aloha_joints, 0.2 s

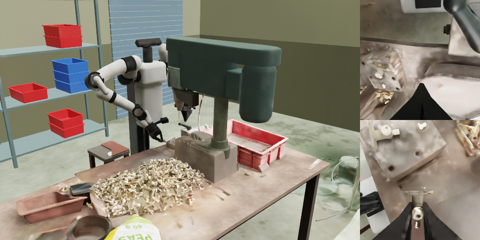R joints -41 78 -92 -135 30 22 2, 219 -94 70, 23 52 -83, 90 -43 -2, 13. L joints -83 84 -119 -135 -74 -22 -26, 168 152 122, 11 -26 -96, 8 96 -25, 0. Camera 1577 -1185 832, -69 63 -34, 67 74 0
[-1.446, 1.468, -2.081, -2.351, -1.288, -0.392, -0.447, 0.00, -0.710, 1.358, -1.600, -2.365, 0.517, 0.383, 0.036, 0.14]

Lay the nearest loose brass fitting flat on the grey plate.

[-1.446, 1.468, -2.081, -2.351, -1.288, -0.392, -0.447, 0.00, -0.705, 1.261, -1.593, -2.373, 0.558, 0.436, 0.113, 0.00]
